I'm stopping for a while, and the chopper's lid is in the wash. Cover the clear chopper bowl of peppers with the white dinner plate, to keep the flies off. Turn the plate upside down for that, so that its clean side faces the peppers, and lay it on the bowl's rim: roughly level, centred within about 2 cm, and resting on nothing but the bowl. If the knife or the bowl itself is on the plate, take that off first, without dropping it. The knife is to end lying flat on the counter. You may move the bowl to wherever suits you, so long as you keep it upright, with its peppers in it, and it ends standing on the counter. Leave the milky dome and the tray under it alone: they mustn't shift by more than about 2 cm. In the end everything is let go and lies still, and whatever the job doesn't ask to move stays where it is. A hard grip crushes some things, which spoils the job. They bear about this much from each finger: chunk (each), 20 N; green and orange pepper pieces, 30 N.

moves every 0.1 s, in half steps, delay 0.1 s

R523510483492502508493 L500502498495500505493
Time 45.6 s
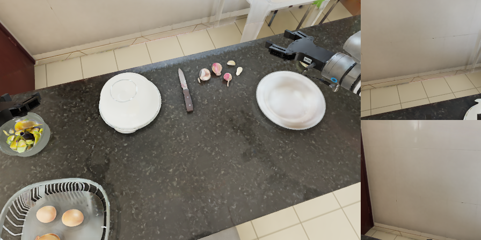C565 R562605357446529579583500556062e619625263 L412603312499557582600497503062e413596212

R545520466486504517493 L503502497492502508494
R554528464484506517500 L501498496491502510500
R550530463482506516493 L501498496491502510493
R552528461481506518493 L501498496489502510493
R552528463484506517500 L501498496490502508500
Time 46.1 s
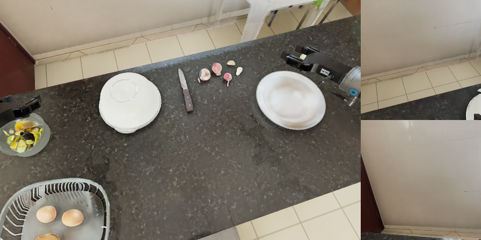C565 R573609349445531578583519552052e623628256 L413604311496563577600504502052e414592213

R552530461482506516492 L499498496490502508493
R553530459481506518493 L499500496489502510494
R552526463481506518500 L499500496491502510500
R552528463481506518493 L499500496490504508494
R555528460481508518493 L498502493488504507494
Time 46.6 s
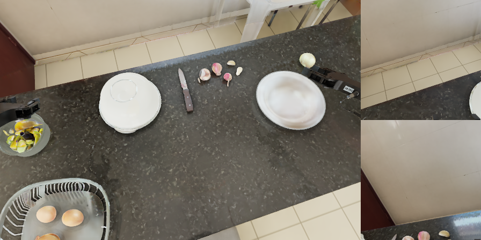C565 R586615339443534575581539543042e627631246 L413605310493570571599512498043e415587217

R550526463482508516500 L499500494490502506500
R548530464481508518495 L498504493490502508495
R549532460478508522495 L496508491487504509495
R538526470482506516500 L498504493490504506500
R536526472482508516500 L496506493490504506495
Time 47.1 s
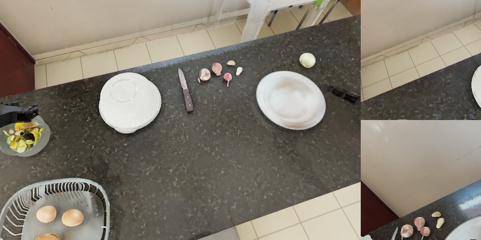C565 R598622330442537573575559530032e630631237 L413607308491576564598518493035e418582220

R539530466476510521500 L491512487486504509500
R543538465474512525495 L489516485484506508495
R537538468474510525495 L489516485484506508500
R531538473474512525500 L484524482482506506500
R527536474474512523500 L482528479482508506500
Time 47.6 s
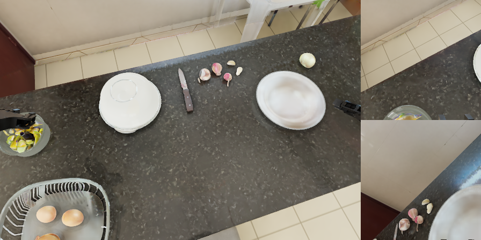C565 R607631322441540570563577508028e632631231 L410612305488584553596523485028e420578223

R522536476474512523500 L481532477482506506500
R520538478472512522500 L481534477483506504500
R515534481474512521500 L480534479483506502500
R512528484479510518500 L482530481485506501500
R512524486485508513500 L489524487489506502500
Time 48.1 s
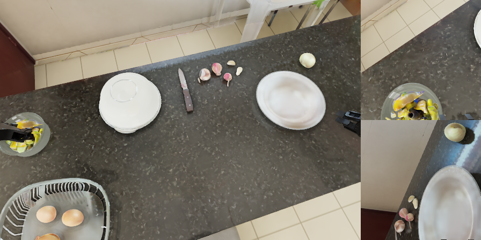C565 R612639317440544567545587483028e633630228 L404620299487591540594524475028e422577225

R506514491490504508500 L494514492
R504512493492504506500 L496512493496502501500
R506512493490504506500 L494514490494502501500
R506512493490504506500 L492516490494502501500
R506512493492504506500 L494514492494502499500
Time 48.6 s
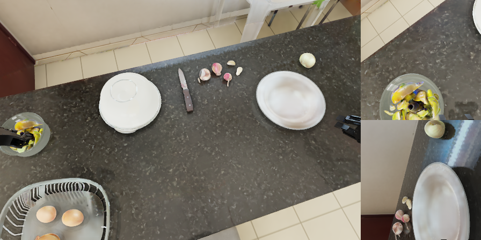C565 R614643315440546565538589473028e633630227 L402624296487593536593524471028e422577226

R506512493492504506500 L493512494494502499500
R506512493492504506500 L495510495496502501500
R503510495493502504500 L497508497496502501500
R503508497 L497508497
R500504498
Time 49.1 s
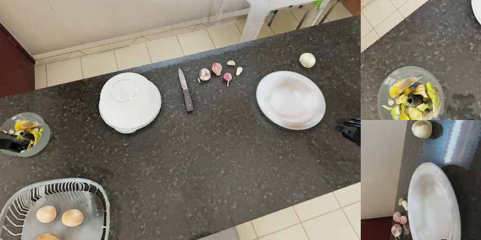C565 R615645314439546564532589467028e633630226 L400627295488594531592522468028e423576227

hold
hold
R493510504501502502500 L496512501496516507500
R485520511503504505500 L488526499492528515500
R481526512505506505500 L482534496490530514500
R480524514507506506500 L482536496488530514500
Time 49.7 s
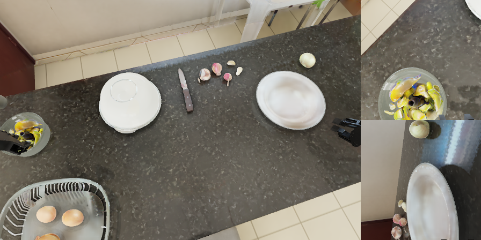C565 R613648315440545566530590467028e631633226 L399630295486594530585527454028e423578227

R480522514505504505500 L482536496488530514495
R480520516503504505500 L484536496488532514495
R479514518 L481536493489530512500
R481512518 L482536496487530511500
R481510520502502500500 L480552499489524510500
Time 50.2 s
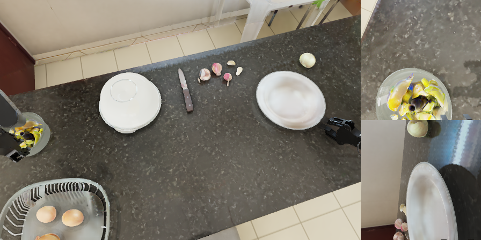C565 R609653319441540570526591469028e625639225 L394639294482595525563530429024e423581228

R481510520 L484564508492518506500
R487506511 L489548504495510503500
R488502514 L495530503
R486504517 L495524505
R489502512502500500472 L498518501498500500476
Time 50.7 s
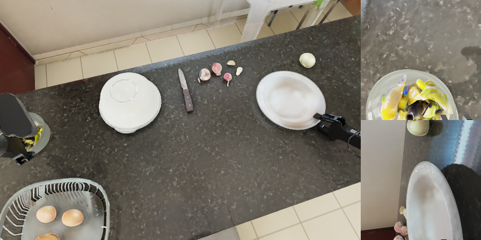C565 R605655323441540570526592469028e623641227 L391649295481595523553530421024e423585230

R497500505501500502472 L499508498498500500476
R500500502500500500485 L500500500500500500488
R500498500500500500492 L500498500500500500494
R500498500500500500492 L500498500500500500494
R500498500500500500492 L500498502500500500494
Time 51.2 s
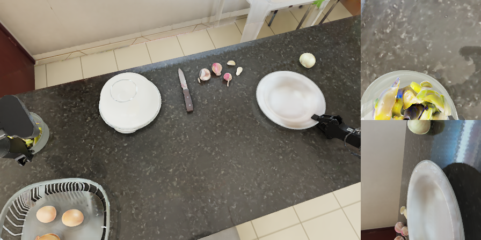C565 R604655324441539571525592470009e623641227 L391651295481596522554529420006e424586230

R497460495499500498492 L514462491500502500494
R492422490498500493492 L527424480500504500494
R490400489499498487492 L545414476502514500494
R489402485497498487492 L556426474501522502494
R484412480495498485492 L554452472500524502494
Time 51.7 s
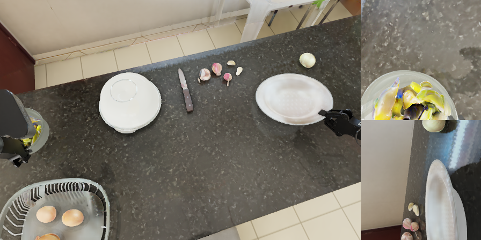C565 R602641322443545569528589465008e628635229 L399638291484596523548528417006e422582227

R481426477494496480492 L545468474500520500494
R481436477494496480492 L542476477500520500494
R479434476493496480492 L542478481500520502494
R476434472491496479492 L545480482500522500494
R477434474493496480492 L545482484500522500494
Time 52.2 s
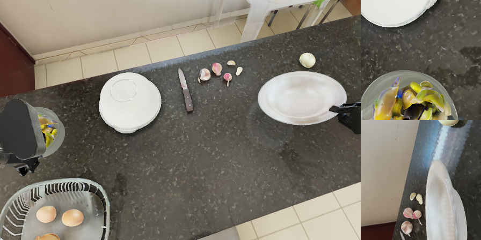C565 R597624315450559563541580457008e639618234 L413631286488596526530528409006e420580223

R474440469489494477492 L549484483498524500494e494478482
R470444464486494474492 L560484483498526500494e496474481
R477458476491494479492 L541482491502518500494
R477468476491494479492 L545486494501520502494
R472474464485496478492 L558488489502526500494
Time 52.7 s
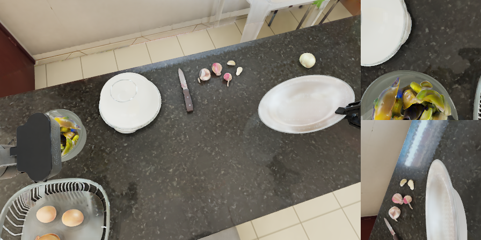C565 R591613306460575553557566450008e643593240 L425627282494596526511527404006e419576220

R477478474492494484492 L545490492500520500494e500482492
R479480476490494483492 L545494494500520500494e503478495
R472482464482496479492 L558488497502528500494
R475480476489496485492e479422495 L546492499502520500494
R477478476490494483492e470416487 L546498499500520500494
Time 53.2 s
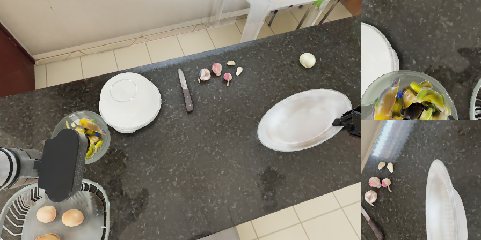C565 R585609297471587539568548445008e639572243 L439626280499596527491527404006e420574220

R472478464482494479492 L562500498498528500494e510488511
R477480476491494486492 L549498501500520498494e507484504
R476476480491496486492 L544498504502520500494
R470478464480494481492 L556504505500528502494
R475478477489496487493 L549504503500520500494
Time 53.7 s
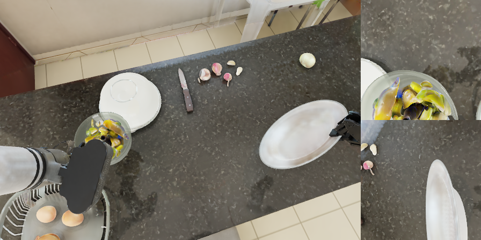C565 R579605289482595524577529443008e629553239 L451626280504597526472526408006e422572222

R494490499506458485493 L548506505500520498494
R503500503513414479493 L562510507500528500494
R500498502509444488493 L550508506500520498494e515494516
R501500502509444488493 L550510508500520498494e517494516
R501500502513412480493 L557510512500526500494
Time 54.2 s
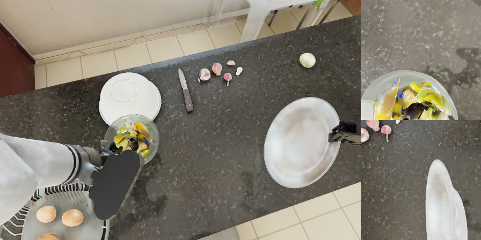C565 R577603287486597521598517487008e622544235 L464629281509597524455525415006e426573228

R500500502509444488493 L549508510500520500494
R500500502509444488493 L551510510500520500494
R500500502513412480493 L561514513500528500494
R500500502509442488493 L550510508500520498494
R500498502509442490493 L547514509500518500494
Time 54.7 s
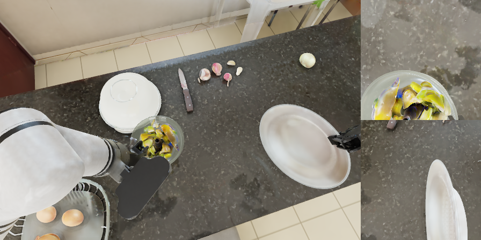C565 R577603287487597521585500553008e623545236 L477632283514597521437525426006e431574235

R500498502512412482493 L559520512500526502494
R498500501509444488493 L552514508499520498494
R498500501509444488493 L546524507499516498494
R500498502512420482493 L545536509500518500494
R500498502509442488493 L542530506500516500494
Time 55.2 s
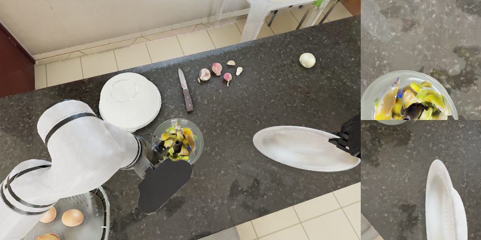C565 R577603287486597521533484593008e623545236 L488637285516597518425524438006e437577241

R500498502506456491493 L522528503500508500494
R500500502506454491493 L510532502
R498500501506460491493 L504534499500502498494
R498498501506468493493 L504528499
R498498501505474495493 L502522500
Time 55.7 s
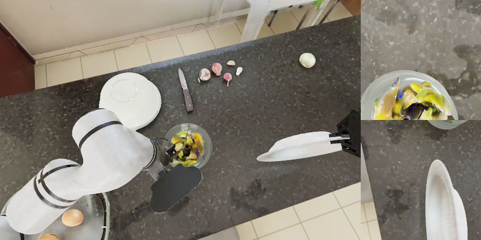C565 R577603287486597521489477597008e623545236 L492645286518597517422525443006e438582243

R500498502503480497493 L501518502
R500500502503486497493 L501512502
R500500502506468493493 L502512500
R500500502509444488493 L502514500
R500498502509440488493 L500516500
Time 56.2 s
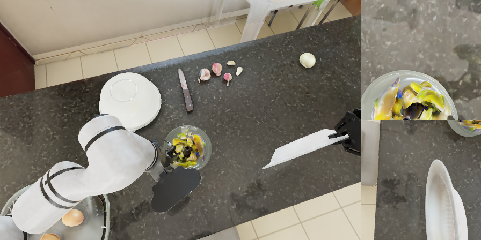C565 R577603287486597521461475588008e623545236 L492649286518597517422525443006e438584243

R500498502506458491493 L502512500
R498498501503484497493 L502506500
hold
hold
hold
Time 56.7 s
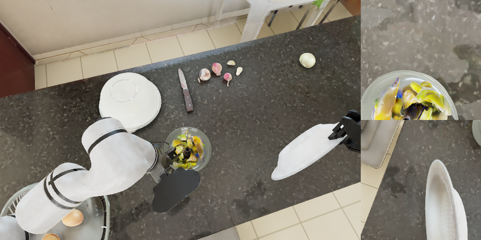C565 R577603287486597521439475575008e624546236 L493651286518597517422525443006e437586243

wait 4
R483498502510492509493 L500502500500502500507
R466498506522482518493 L500504500
R457498508525478523493 L500504500498500500514
R457496508525478524493 L500502500498500500509
R457496508523478524493 L499502498500500502513
R457496508521478526493 L499502498500500502507
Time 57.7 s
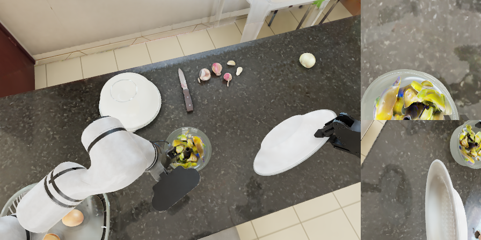C565 R568602289467588536434452558008e634561241 L493651286519597517422525443017e437586243

R459496509520480527493 L492472492500502502505
R459494507518480527493 L486442488
R472496504512488517493 L486450497
R476494505510490517493 L473456500
R474494506510486519493 L459448500
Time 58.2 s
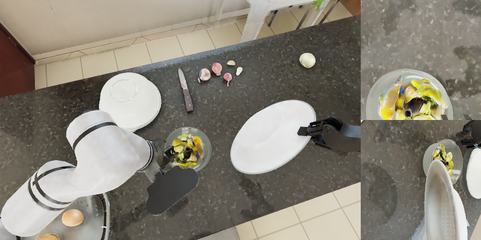C565 R560602290446574541437432539008e640579246 L491643284518597517421524444023e437581242

R470494505511486521493 L454440503
R470496505511488521493 L452442503
R470498505509486521493 L450442502
R470498505509486521493 L448442504
R479498503505492515493 L468464503
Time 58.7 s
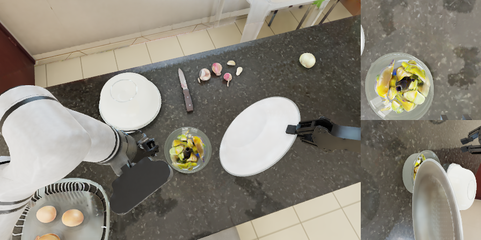C565 R553601291430560539445420524008e640595249 L479629285518597516421524444023e435574238

R479502503505492515493 L468464503
R474506504508488518493 L459452500
R470510503507486522493 L450442502
R481504502503492515493 L468462503
R475510502503488521493 L487484501e499476485
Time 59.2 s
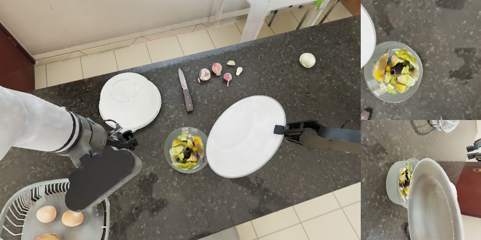C565 R548603292419548535455412515007e636612250 L470619285518597517421524444023e435568235

R462520505510482529493 L498496500e497480485
R456530504506480536493 L500494502
R454530503503478538493 L500496502
R458532502500480535493
R465528502499482529493
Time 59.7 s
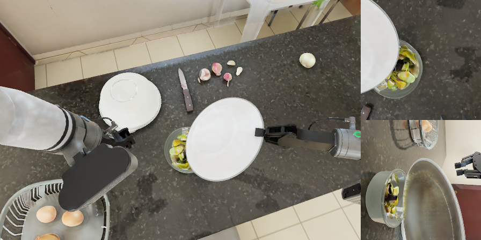C565 R539611293406524522476403502007e623634247 L469618286518597517421525444023e434565233

R471522499498486524493
R482508498497492514493 Le498486489
R486506497498494510493 Le498484489
R484508498501492513493 L500494502
R484512496499492512493
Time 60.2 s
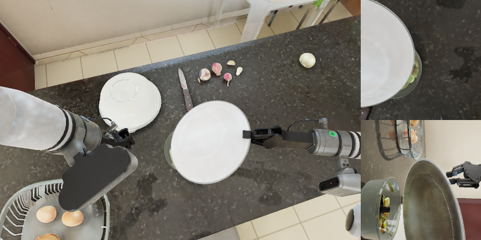C565 R534616294401510514490401500007e613644245 L469617285518597517421524443023e434563232

R486508497498492510493
R486506497500492510493
R486506497500494510493
R488506497500494508493
R490504498501494506493
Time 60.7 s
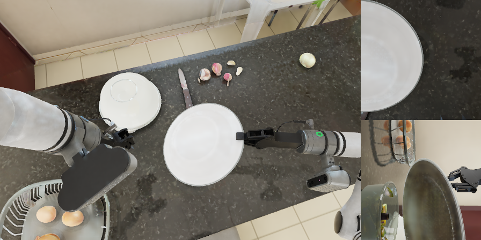C565 R531620294400503509497400500007e608647245 L469618285518597517421524443023e434563232

R493498496499496504493
R495496495 Le501490494
R497496495 Le501490494
R497496495 L501496502
R497494495
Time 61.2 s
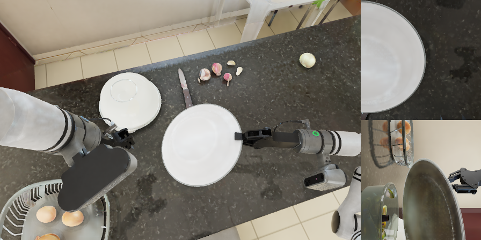C565 R531620294400501507499400500007e606647245 L469617285518597517421524443023e434562231

R497494495
R497496495
R499498498
hold
hold
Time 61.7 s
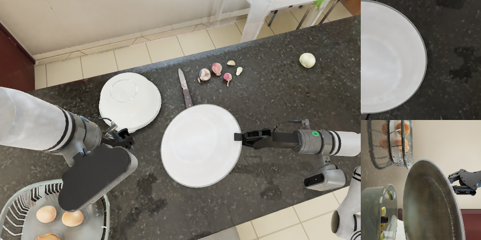C565 R530620294400501506499400500007e606647245 L469618285518597517421524443023e434562231

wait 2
R502520500
R504540501
R516560502497502495493
R527568500498502491493
R523554499496502491493
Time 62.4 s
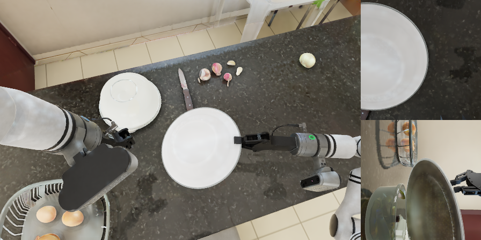C565 R532627294400501506499400499007e606648243 L469618285518597517421524443023e434562231

R516556500495500486494
R518570500498500481494
R516560500497500485494
R513564499496500483493
R511580498498500475493
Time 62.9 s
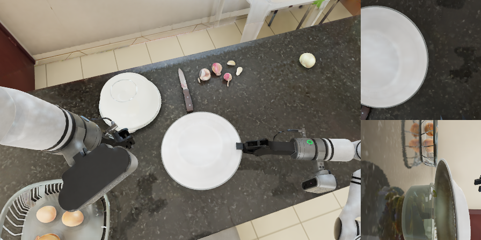C565 R536639294401510506490401500008e607648241 L469618285518597517421524443023e434562231

R509566498497500479492
R486536499496502489491
R463520501499502494491
R463516501499500496490
R473514500
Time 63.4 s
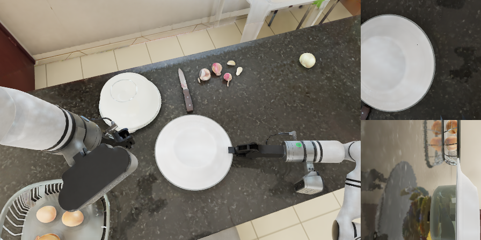C565 R532649294402520507480402501010e606649240 L469618285518597517421524443023e434562231

R489510502499500498519
R498508500499500498520
R502508500500500498515
R502508500
R502508499
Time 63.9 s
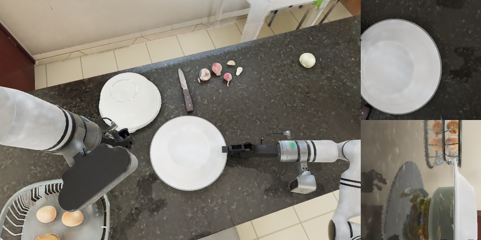C565 R529649294402520507480402501027e604649240 L469618285518597517421524443023e434562231

R502508499
R502506500
R532502497
R561500496
R550500498
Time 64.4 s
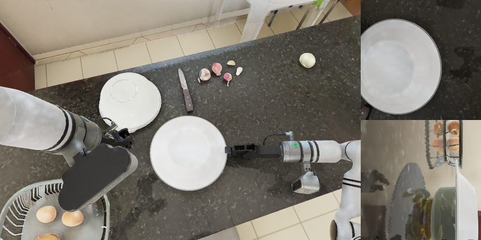C565 R533649294402520506480402501027e606648241 L469618285518597517421524443023e434562231

R542474498498500493500
R550446496499500487500
R546416499503500480500
R532402497502498476500
R515438499506498485500
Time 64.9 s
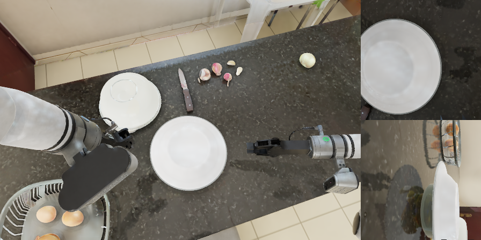C565 R545637293405530507471405505027e616642244 L469618285518597517421524443023e434562231

R506484499506498493500
R502502500
hold
hold
hold
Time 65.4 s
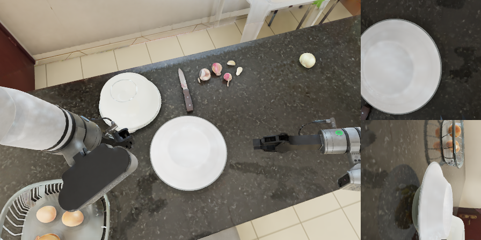C565 R546631293406534506466406503027e621636248 L469618285518597517421524443023e434562231

hold
hold
hold
hold
hold
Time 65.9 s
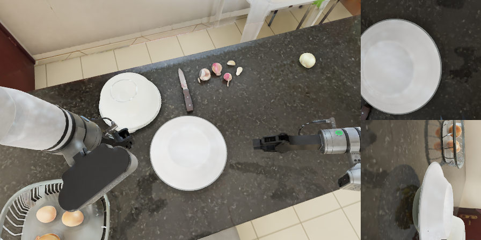C565 R546632293406534506466406502027e621636248 L469618285518597517421524443023e434562231

hold
hold
hold
hold
hold
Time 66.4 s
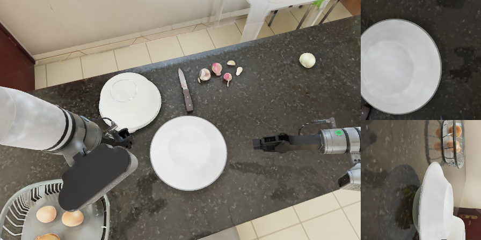C565 R546632293406534506466406502027e621636248 L469618285518597517421524443023e434562231

done
